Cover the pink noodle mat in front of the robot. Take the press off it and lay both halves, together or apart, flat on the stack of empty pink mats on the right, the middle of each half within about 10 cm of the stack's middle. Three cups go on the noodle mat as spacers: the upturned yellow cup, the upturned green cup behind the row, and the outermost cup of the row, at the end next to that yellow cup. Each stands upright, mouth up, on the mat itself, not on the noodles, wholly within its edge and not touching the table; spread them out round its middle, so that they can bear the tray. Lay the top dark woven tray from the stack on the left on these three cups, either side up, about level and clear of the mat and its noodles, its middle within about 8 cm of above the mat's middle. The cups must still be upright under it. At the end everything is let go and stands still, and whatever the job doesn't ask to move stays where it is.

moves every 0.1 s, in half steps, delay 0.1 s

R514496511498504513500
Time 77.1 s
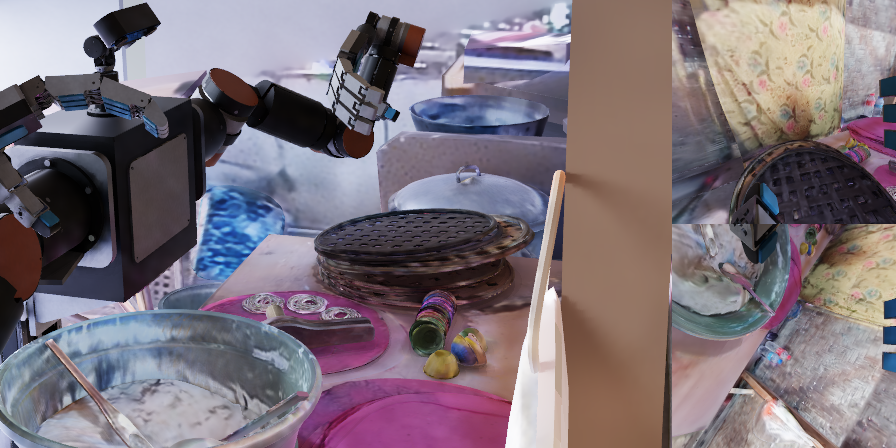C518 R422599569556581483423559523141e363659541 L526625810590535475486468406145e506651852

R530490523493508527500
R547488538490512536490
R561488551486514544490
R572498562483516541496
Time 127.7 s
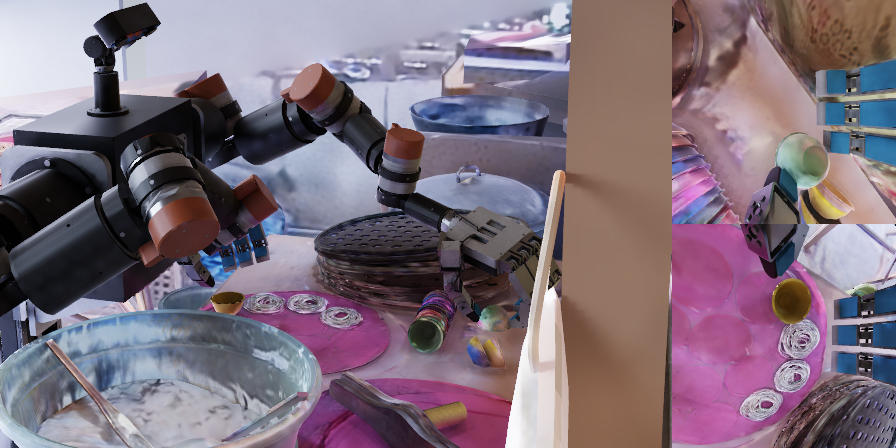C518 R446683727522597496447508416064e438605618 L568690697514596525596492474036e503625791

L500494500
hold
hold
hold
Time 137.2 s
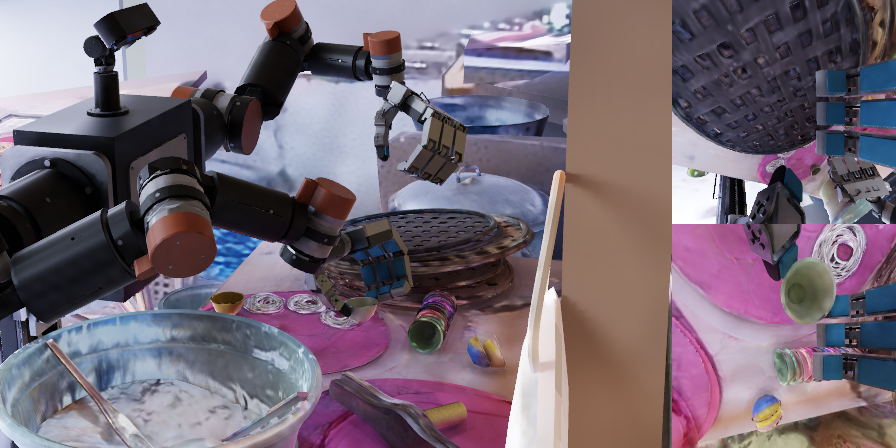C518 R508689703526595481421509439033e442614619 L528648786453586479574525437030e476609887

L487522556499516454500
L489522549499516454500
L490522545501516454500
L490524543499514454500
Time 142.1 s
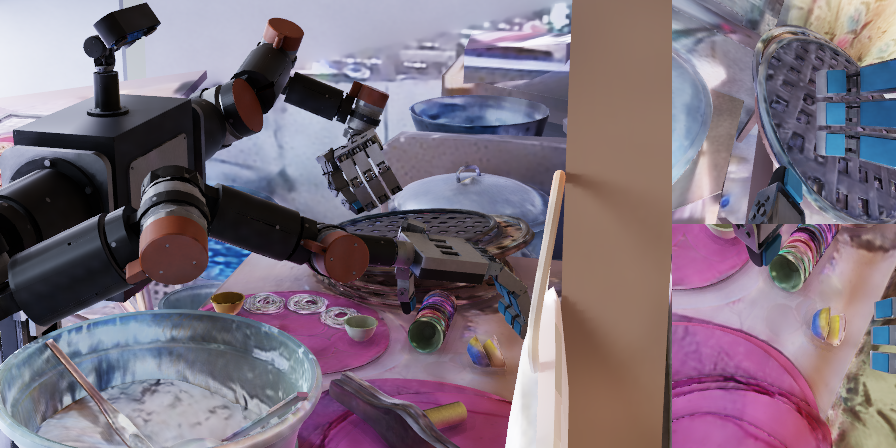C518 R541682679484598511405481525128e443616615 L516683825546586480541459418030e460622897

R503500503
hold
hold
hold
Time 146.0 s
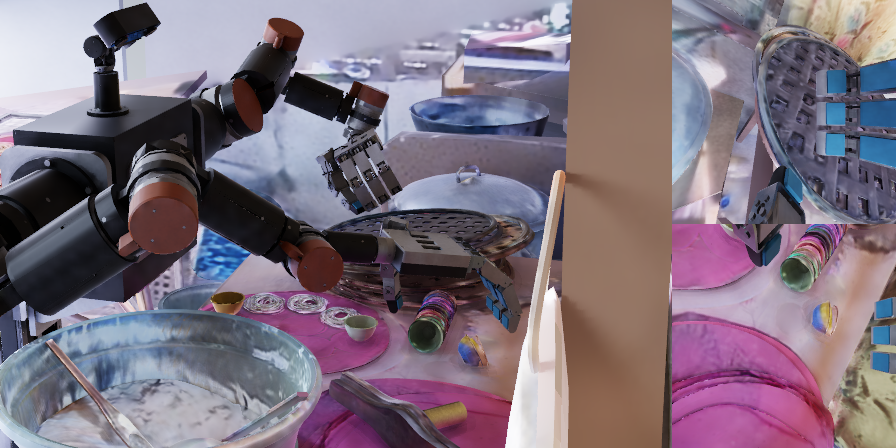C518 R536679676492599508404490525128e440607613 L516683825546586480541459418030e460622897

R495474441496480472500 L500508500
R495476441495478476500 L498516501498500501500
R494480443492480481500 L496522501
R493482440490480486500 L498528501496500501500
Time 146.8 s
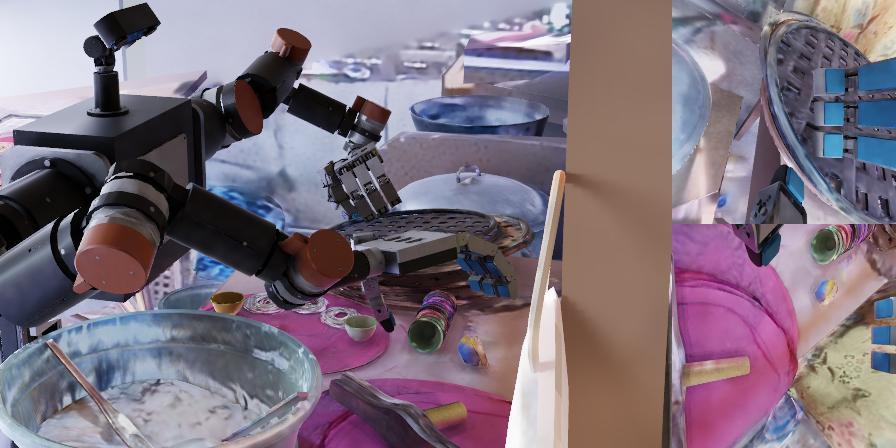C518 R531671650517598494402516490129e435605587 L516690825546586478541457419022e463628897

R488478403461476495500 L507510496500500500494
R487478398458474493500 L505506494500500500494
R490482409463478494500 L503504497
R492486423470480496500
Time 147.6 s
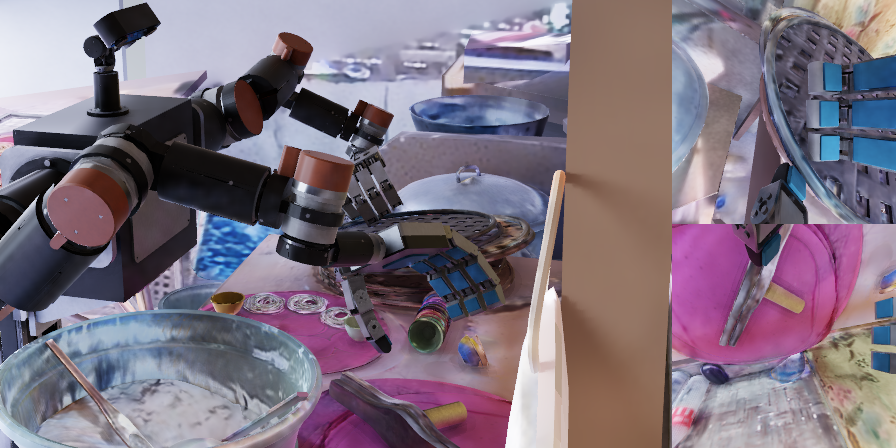C518 R527665620528588461410510458129e432595590 L517692824545586477541457419006e464630897

hold
hold
hold
L501496502
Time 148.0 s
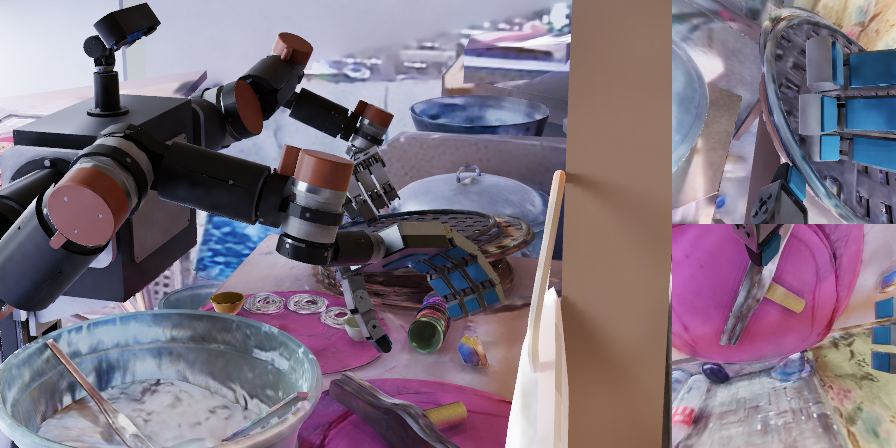C518 R527665620528588461410510458129e431595590 L517692824545586477541457419000e464630897

L499492502502500501500
L496486501505500503500
L497480503505500503500
L497470503507500502500
L497462503511500503500
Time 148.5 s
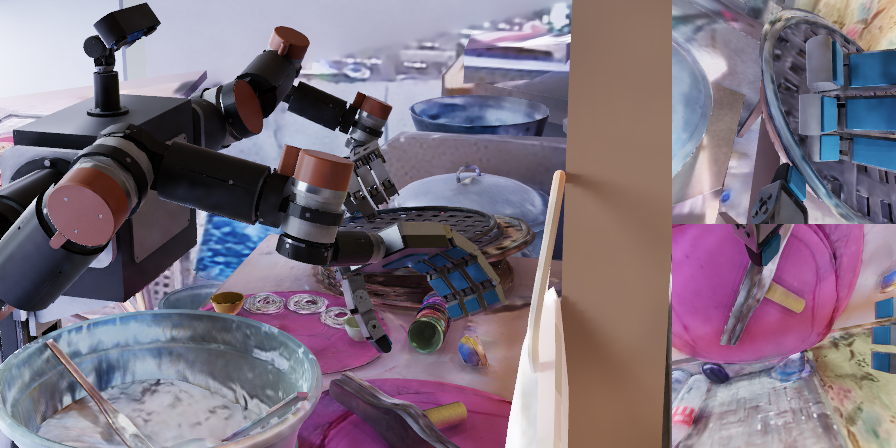C518 R527665620528588461410510458129e431595590 L516689825543588481542461418000e462626897

L497452505514498506500
L497446503515498508500
L498436501519500507500
L499426498521500508500
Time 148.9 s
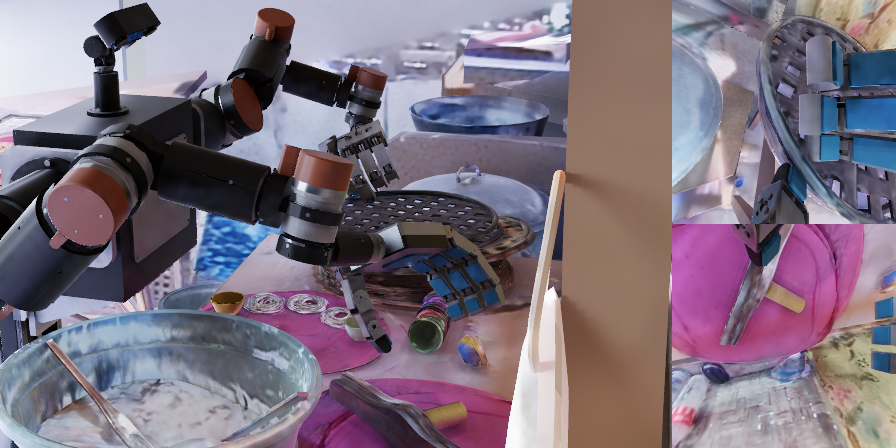C518 R527665620528588461410510458129e431595590 L515678825537592491545474415000e458615896

L502420493524500510500
L504418491524500510500e489458491
L507414488526500509500e500458485
L509414483526498509500
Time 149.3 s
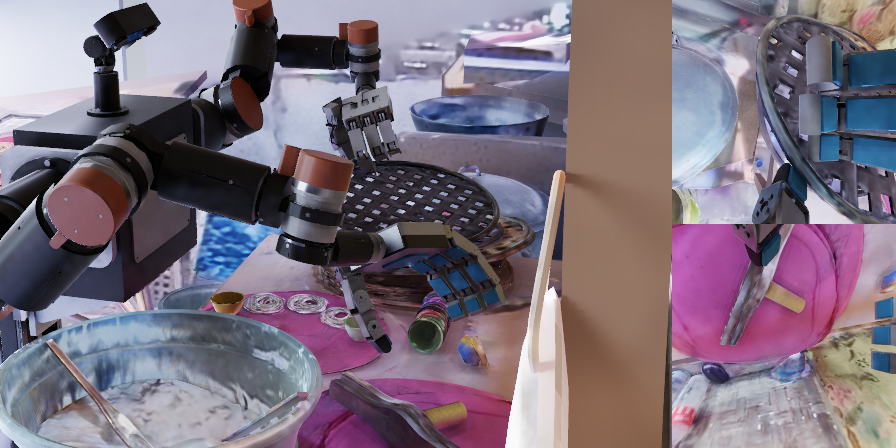C518 R527665620528588461410510458129e431595590 L515660824528596508547494412000e455604894

L510418478526500509500
L511422474526500509500
L514424469524500510500
L515424466524500512500
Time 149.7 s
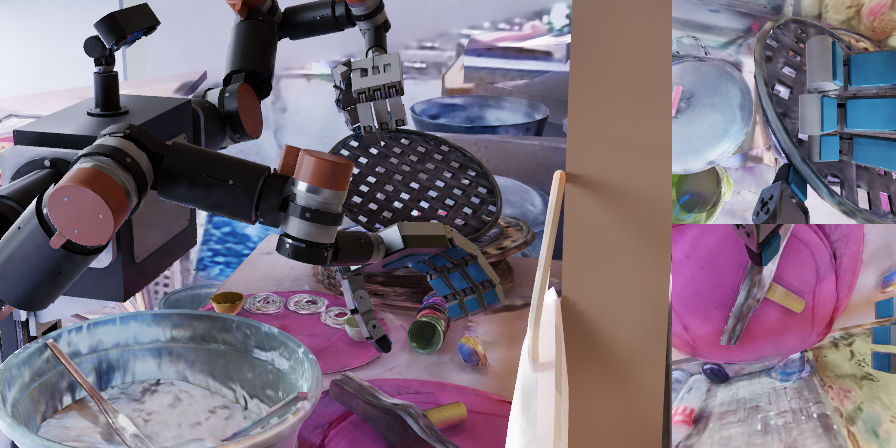C518 R527665620528588461410510458129e431595590 L517642819519594527548515413000e460591885

L518428463526500511500
L519432459527500513500
L521436456524500512500
L521442456522500510500
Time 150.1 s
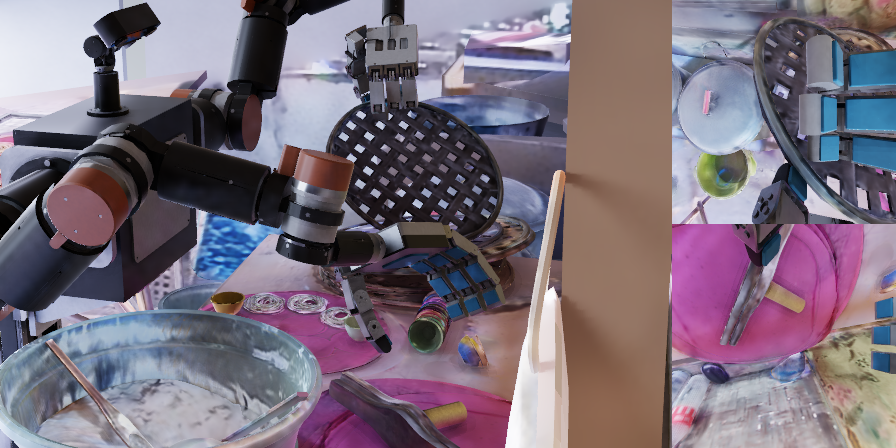C518 R527665620528588461410510458129e431595590 L520625810509589545546536419000e470579867

L515448460519500509500
L511454466517500508500
L497456476510500505500
L485458486
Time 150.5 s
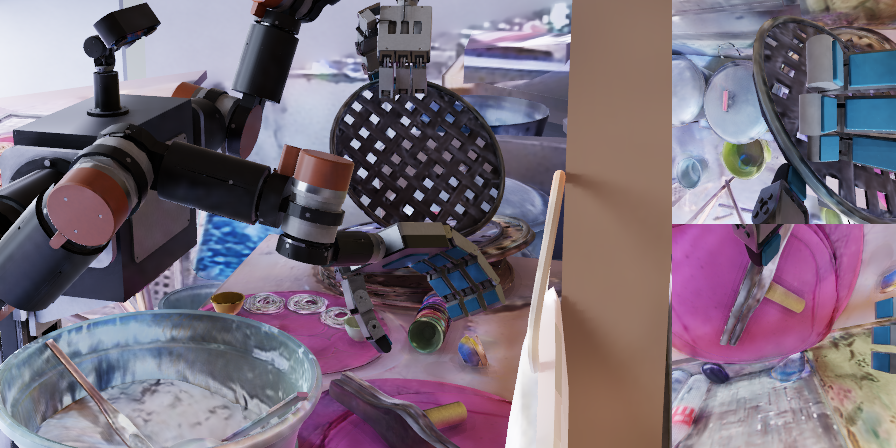C518 R527665620528588461410510458129e431595590 L522614803503582557543550425000e479575848

L483466492
L486476496
L491486498
hold
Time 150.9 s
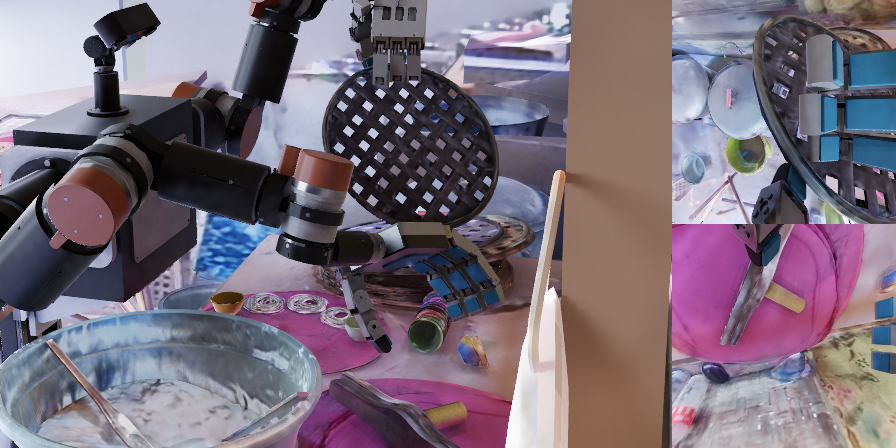C518 R527665620528588461410510458129e431595590 L519607801503582557543551425000e479574845

hold
hold
L489494499
L480486497
L476480488
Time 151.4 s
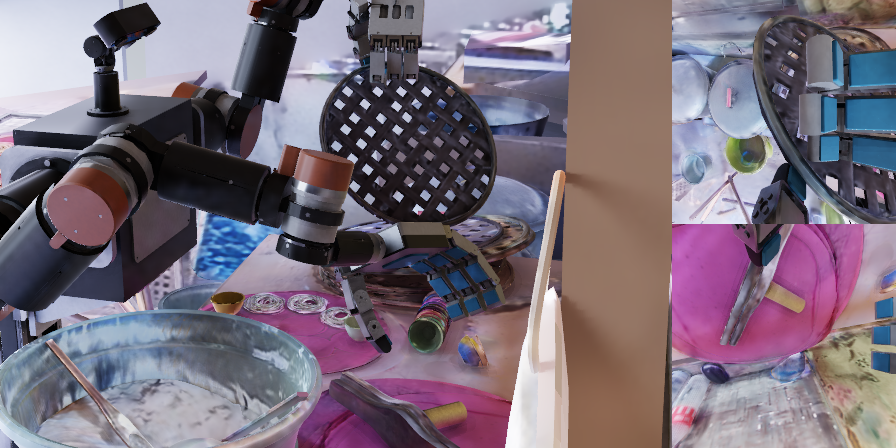C518 R527665620528588461410510458129e431595590 L518606801503582557543551425000e478573845

L471478479
L476486459500504500500
L483492441500506500500
L486500425498506499500
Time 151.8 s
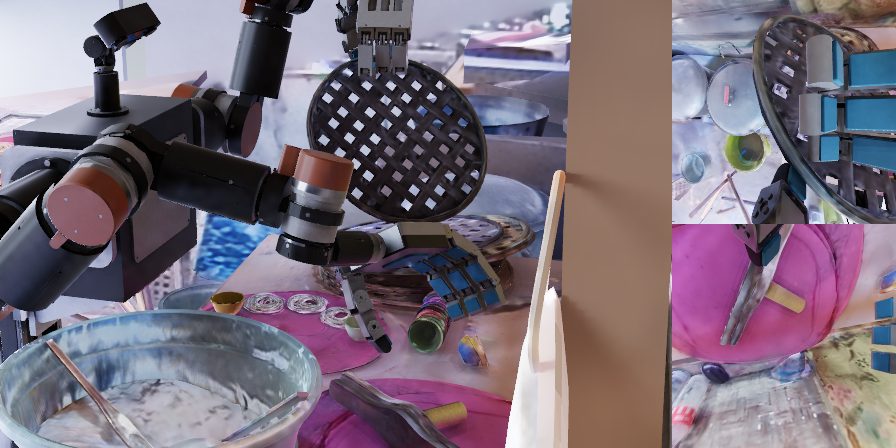C518 R527665620528588461410510458129e431595590 L512602794504582557542550424000e475570842

L488504418496508499500
L486506417498508501500
L486510417498506501500
L485514419498506501500
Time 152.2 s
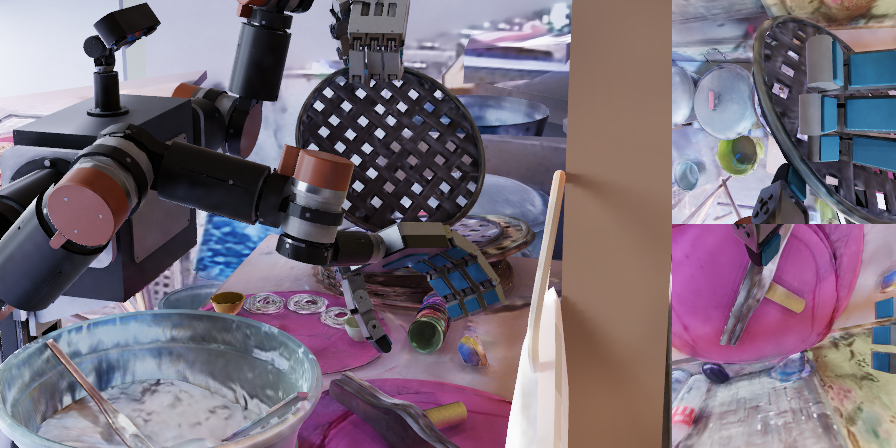C518 R527665620528588461410510458129e431595590 L509603776507584554538548421000e475569833

L483516420499506502500
L481520420501506504500
L481524422501506504500
L477528423501506504500
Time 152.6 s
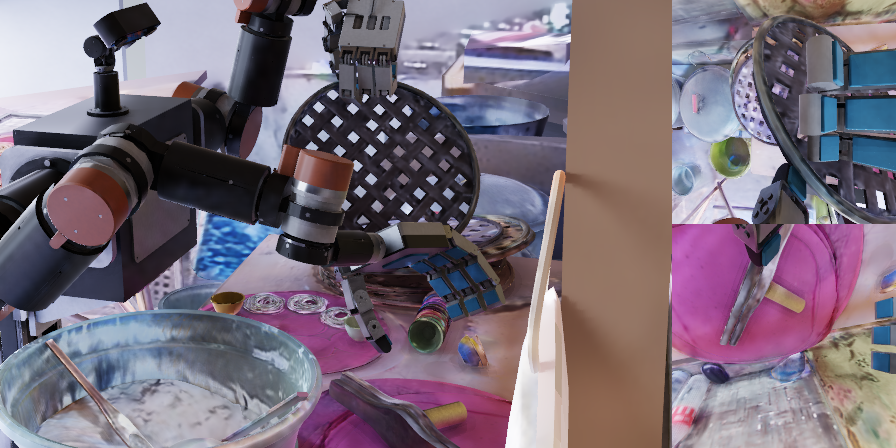C518 R527665620528588461410510458129e431595590 L506606760508584554534548419000e476569824

L475532422501506504500
L472534425500506506500e514516463
L470534427498506507500e518520463
L467532430498510507500
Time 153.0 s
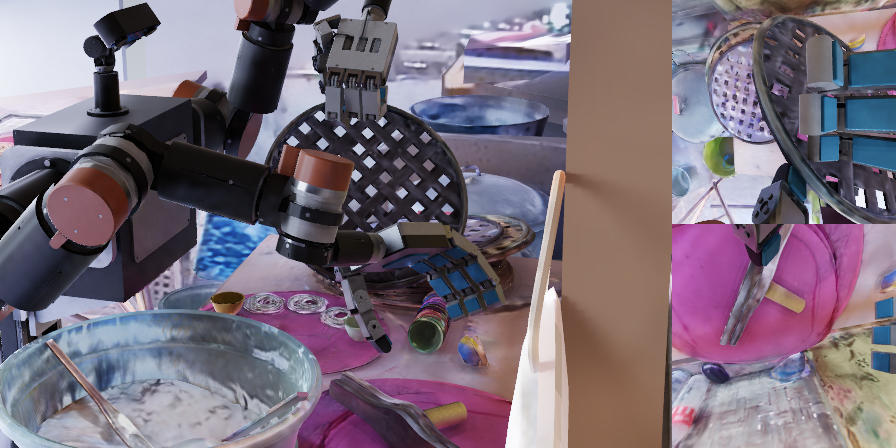C518 R527665620528588461410510458129e431595590 L500614741507585553528549418000e479573812

L463532432498512507500
L459532431495514506500
L455530432495514506500
L450526436497516503500
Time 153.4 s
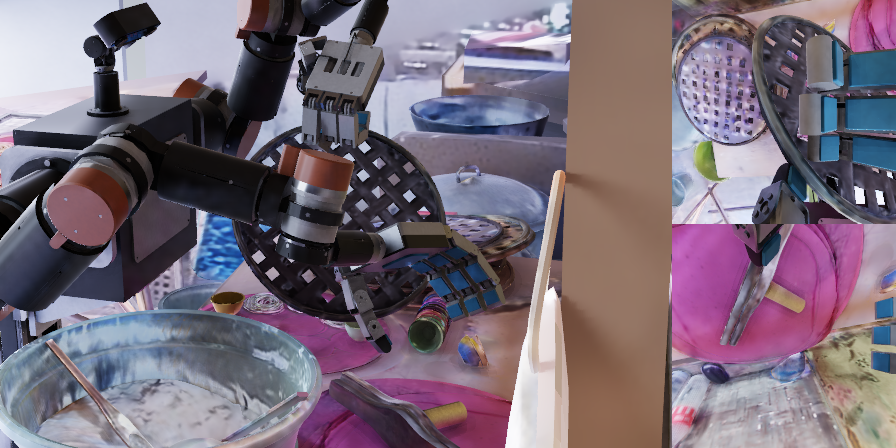C518 R527665620528588461410510458129e431595590 L491620726507586550518548414000e481577802

L447524439498518499500
L446524445499518498500
L447522449499518498500e496528449
L460518462499514498500
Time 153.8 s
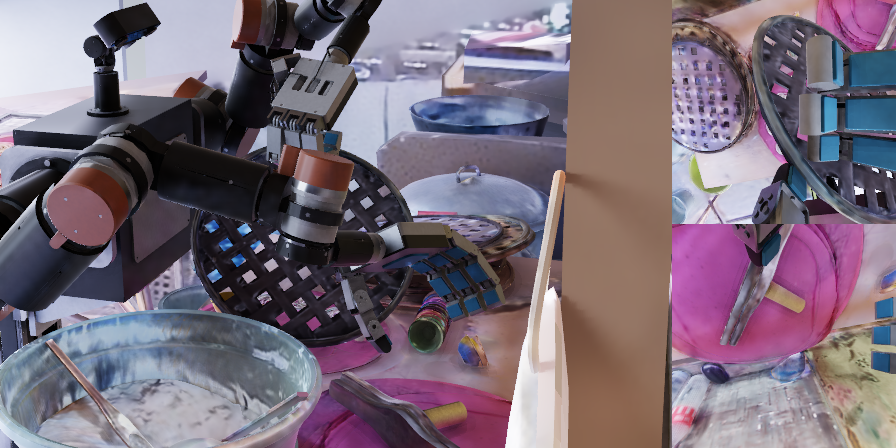C518 R527665620528588461410510458129e431595590 L480625713514587547506547412000e480582792

L469514472499510498500
L481506485500506500500
L491502492
L497502497
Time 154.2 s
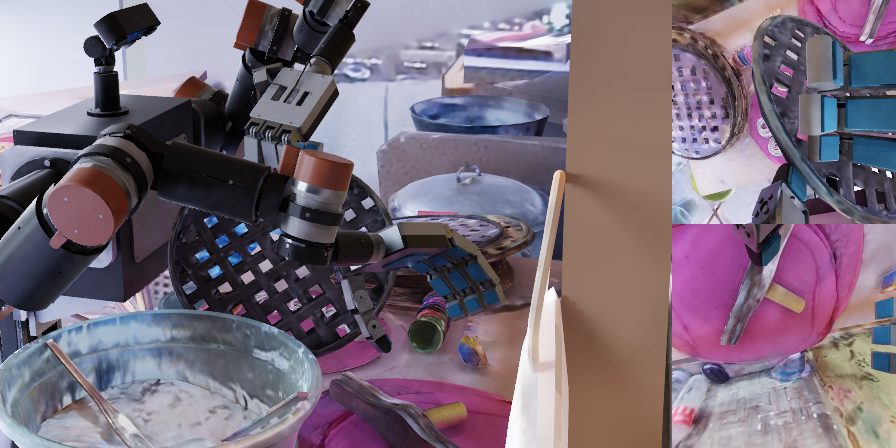C518 R527665620528588461410510458129e431595590 L474628708518587546501547412000e481587787

hold
hold
hold
hold
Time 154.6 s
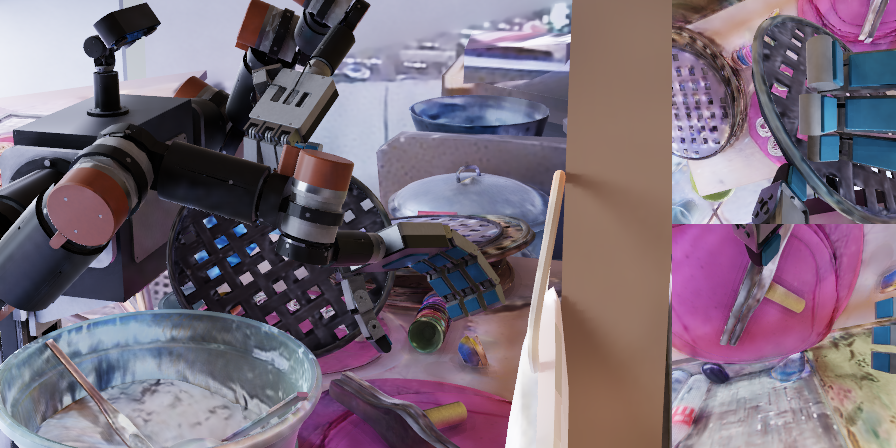C518 R527665620528588461410510458129e431595590 L474628707518587546501547412000e482587787

L500510506500504500500
L500520513
L499528519502504501500
L500536523505508503500e499490511
L501538525502508501500e496484516
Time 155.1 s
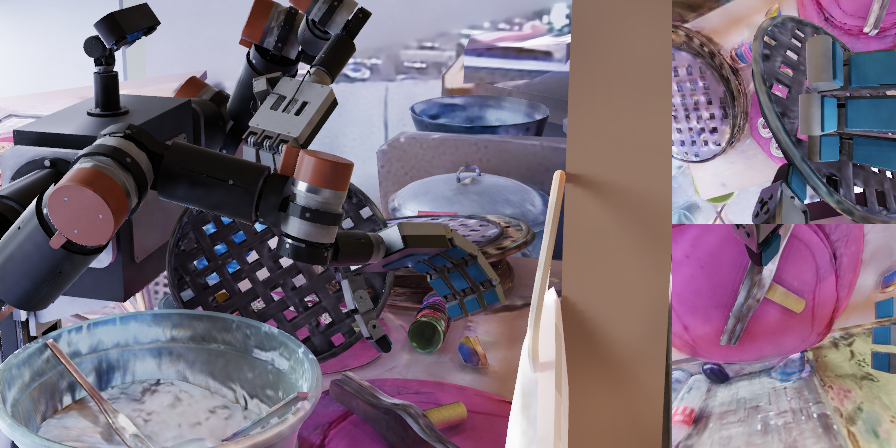C518 R527665620528588461410510458129e431595590 L474632710519587546498547412000e484587790

L503540526500504500500
L501538531494506502500
L500540535490506501500
L501544539484504501500e510478564
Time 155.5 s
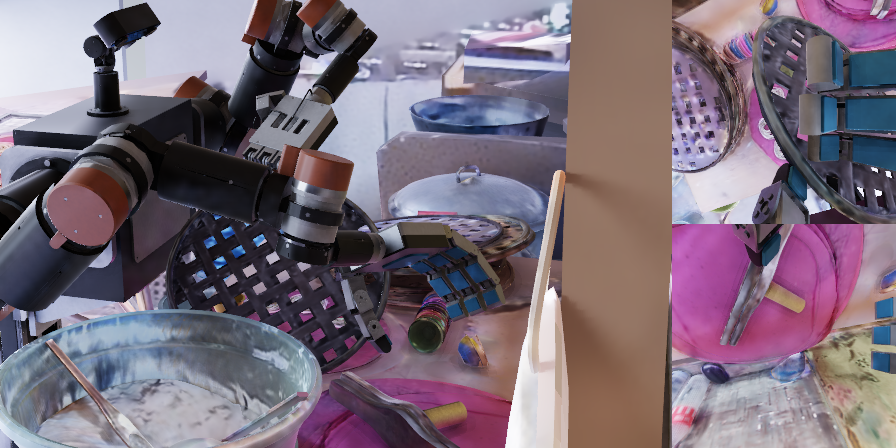C518 R527665620528588461410510458129e431595590 L475642717522588543492545411000e486584797

L502546541479506500500e511480568
L504546543479504500500
L502550543478504502500
L500552544476502503500
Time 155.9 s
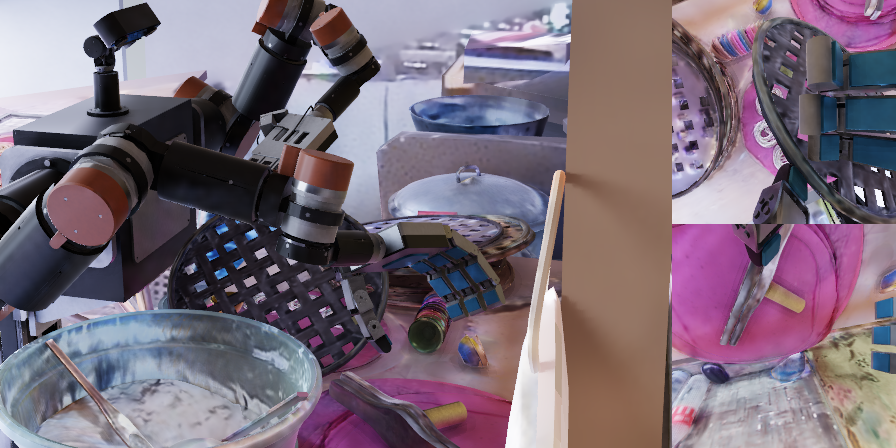C518 R527665620528588461410510458129e431595590 L475651724524593528489532406000e490582811

L501554539473502502500e532528572
L498552536475502501500e529534562
L499554534476498503500
L498554530474500503500
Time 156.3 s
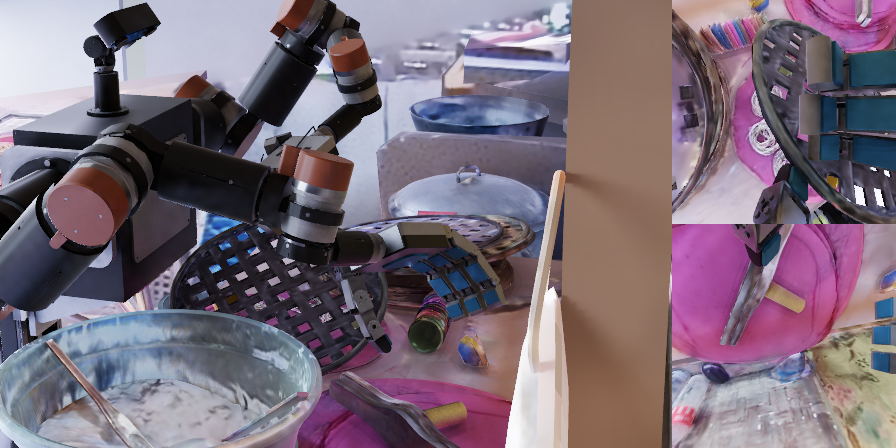C518 R527665620528588461410510458129e431595590 L476665733525597506487510401000e499591829

L500554527474500503500e531570557
L499554523476500503500e524568547
L498554521478498504500
L498552515478498502500
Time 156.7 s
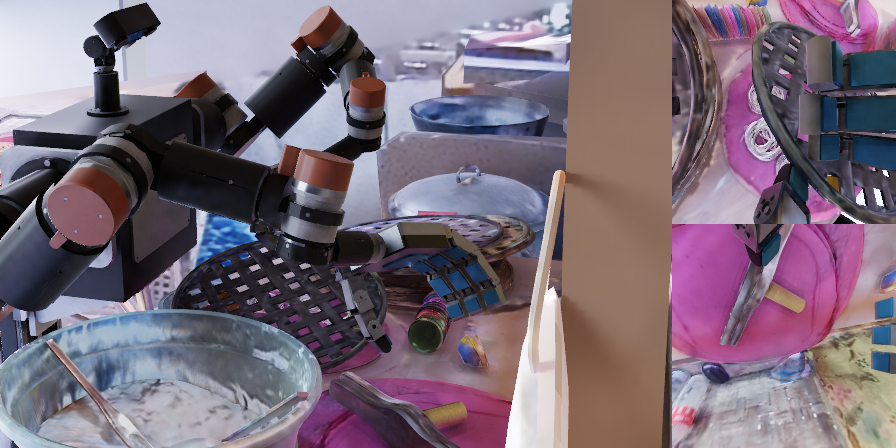C518 R527665620528588461410510458129e431595590 L476677738524596486486490402000e506607841

L498548513480500502500
L497542511484500503500e507554517
L498540507486500502500e504540507
L500534506488500501500
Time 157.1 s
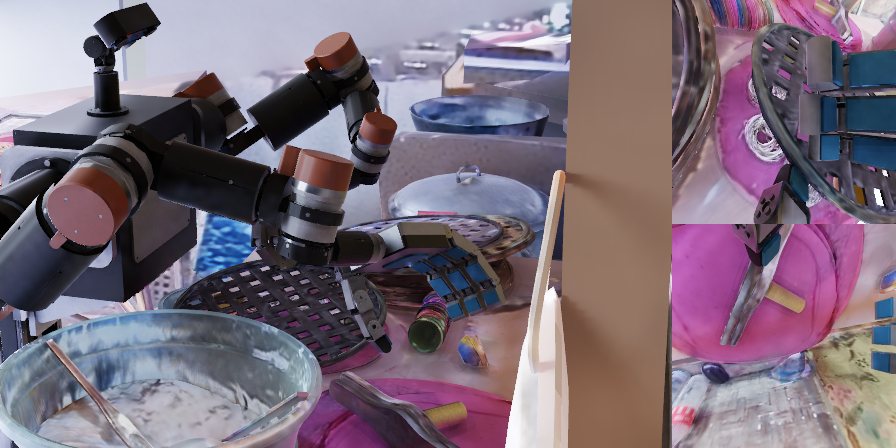C518 R527665620528588461410510458129e431595590 L476687741524593472486475404000e509623848

L499528504490500503500
L499524502492500502500e501524498
L499522502492500500500e501518496
L499518502494500502500
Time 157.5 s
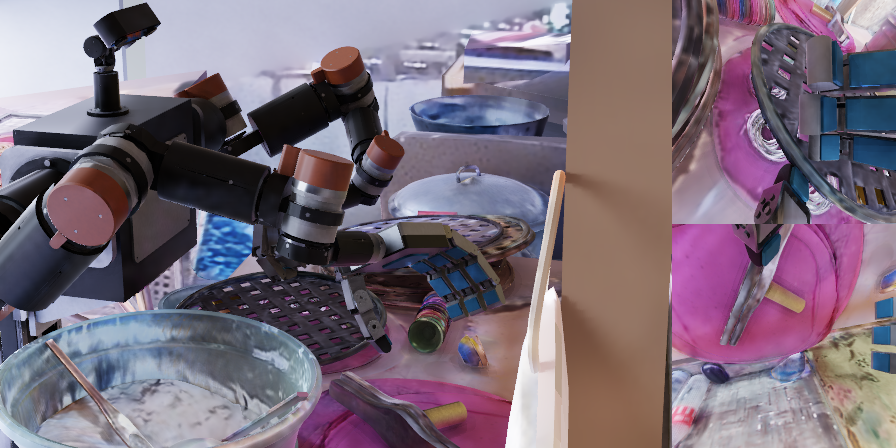C518 R527665620528588461410510458129e431595590 L476692741523591464486467407000e509631850

L498514501496500501500
L500508500
hold
hold
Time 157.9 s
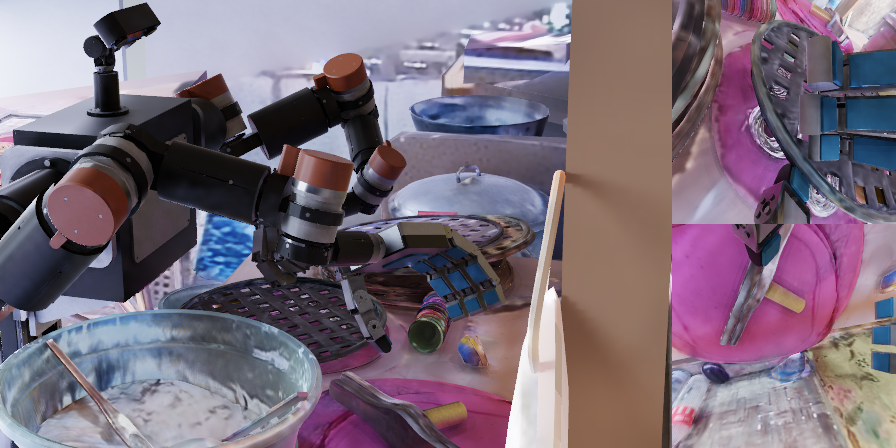C518 R527665620528588461410510458129e431595590 L475695742523590462486464408000e510634850

hold
L501498502500500500514
L501496502500500500510
L501492502500500500516
L499488502500500500512
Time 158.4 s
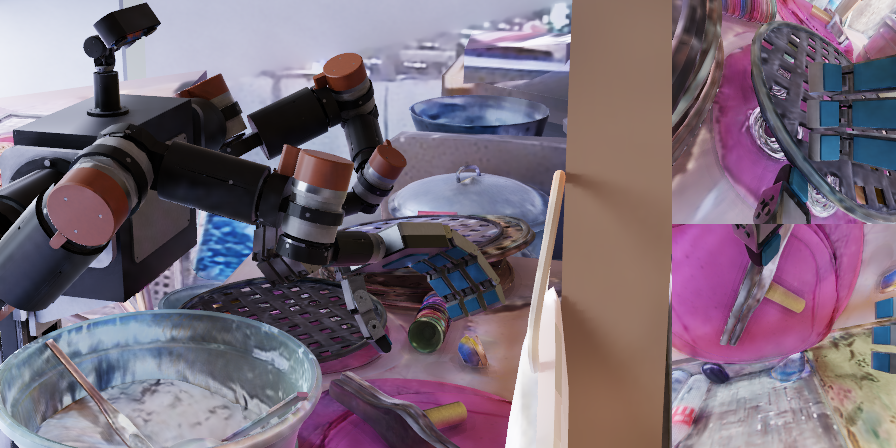C518 R527665620528588461410510458129e431595590 L476694742523590462486464408013e509633850

L501480504500500500511
L506472505500500500506
L518458505500500500512
L528450509500500500510
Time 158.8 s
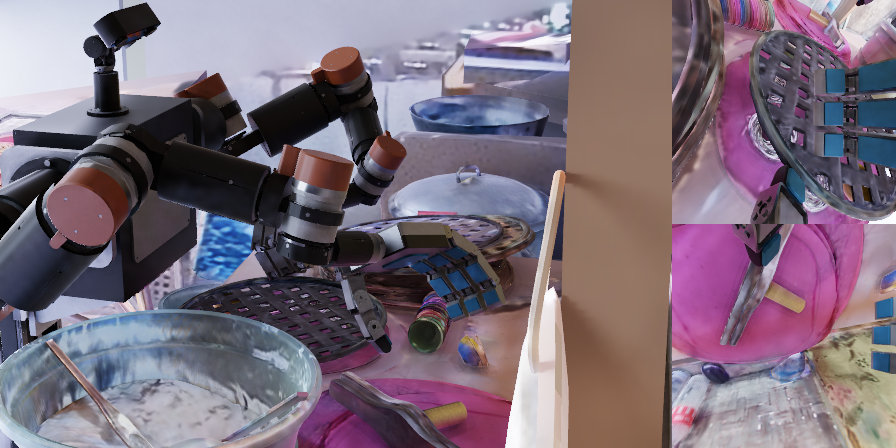C518 R527665620528588461410510458129e431595590 L476689743522590462486465408027e509629852

L542438515499498498523
L552428520499498498520e484440515
L557424523498500499527e481442514
L560422526499500498521
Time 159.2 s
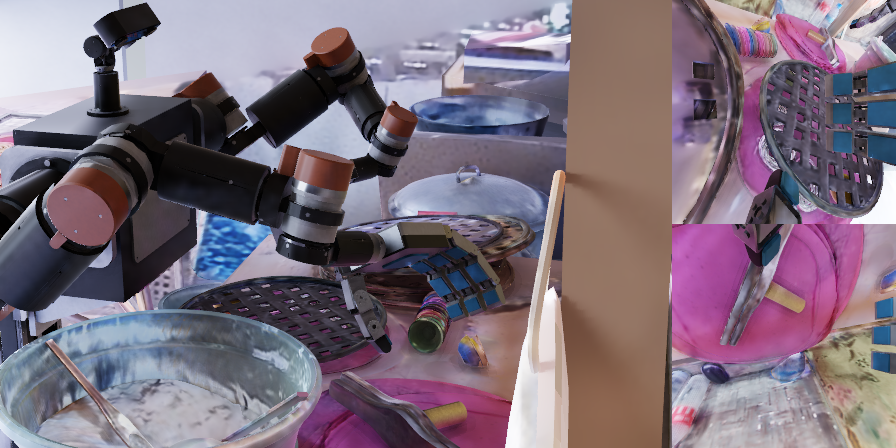C518 R527665620528588461410510458129e431595590 L484677746522590462487464408051e506620855

L552432522499498498521
L545442518499500498514
L523470508500500500506
L504494501
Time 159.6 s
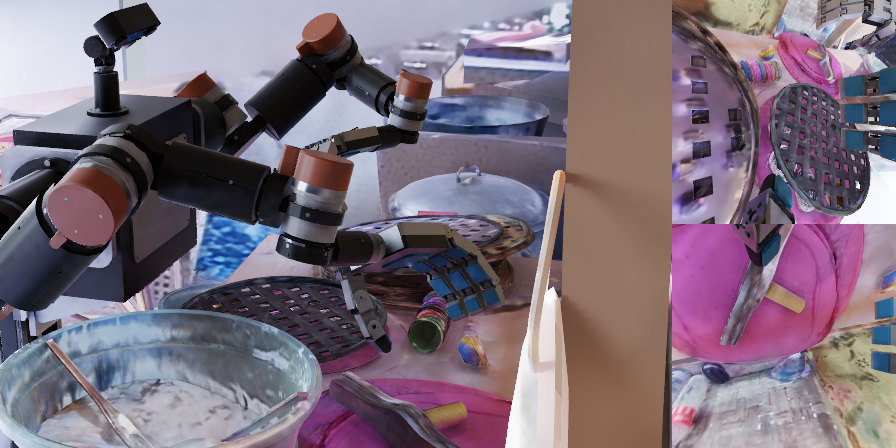C518 R527665620528588461410510458129e431595590 L496662751522590462486464408081e503612857

hold
hold
hold
hold
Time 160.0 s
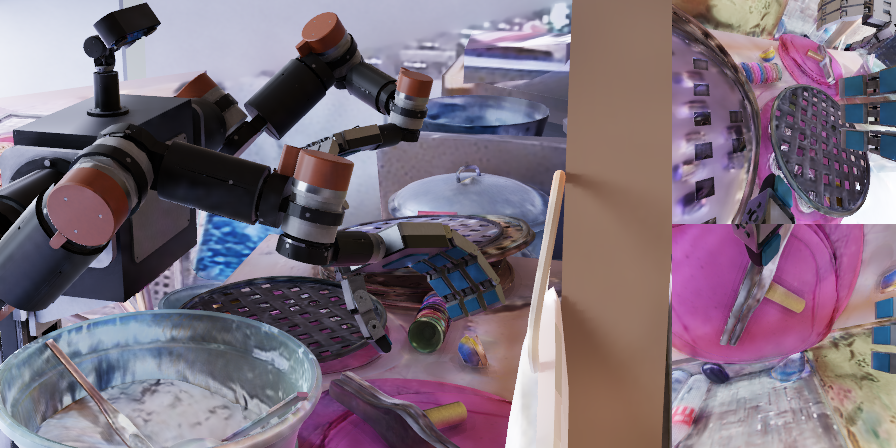C518 R527665620528588461410510458129e431595590 L496661751522590462487464408081e503612857

hold
hold
hold
hold
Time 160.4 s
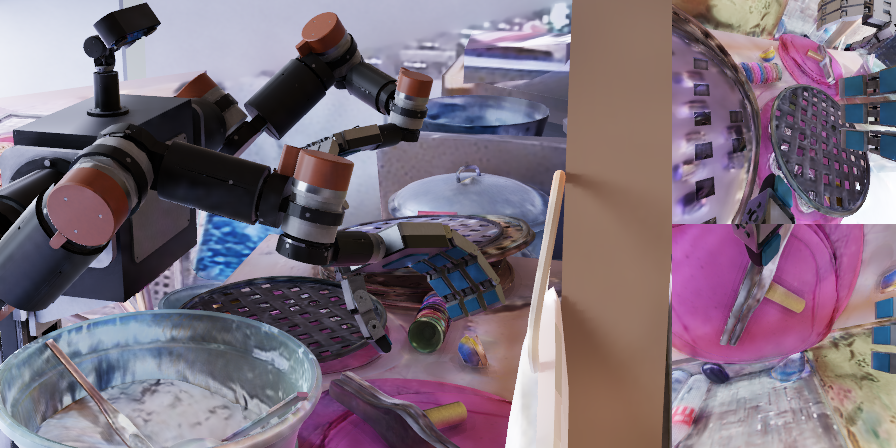C518 R527665620528588461410510458129e431595590 L496661751522590462487464408081e503612857

hold
hold
hold
hold
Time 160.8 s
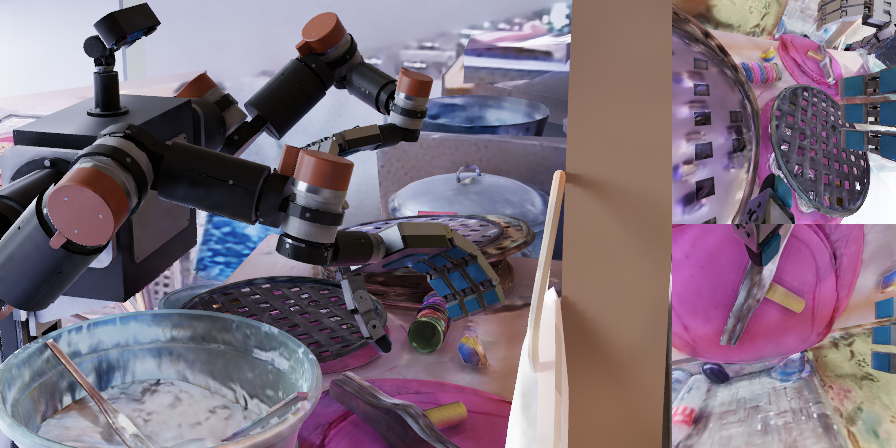C518 R527665620528588461410510458129e431595590 L496661751522590462487464408081e503612857

hold
hold
hold
hold
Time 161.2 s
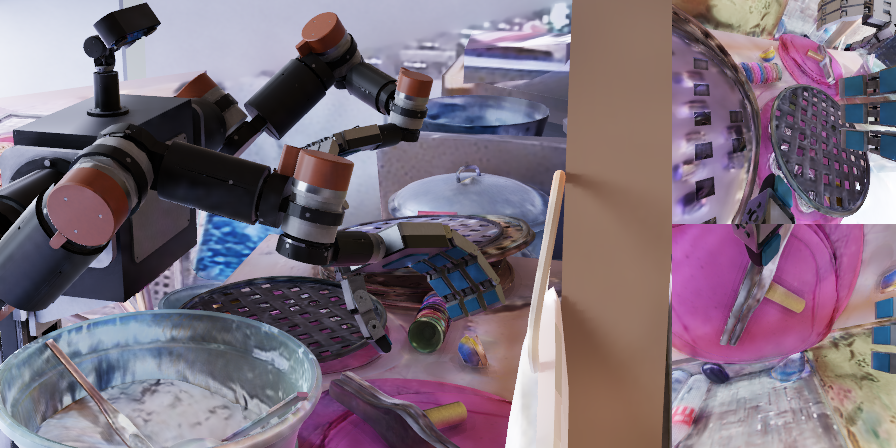C518 R527665620528588461410510458129e431595590 L496661751522590462487464408081e503612857

done
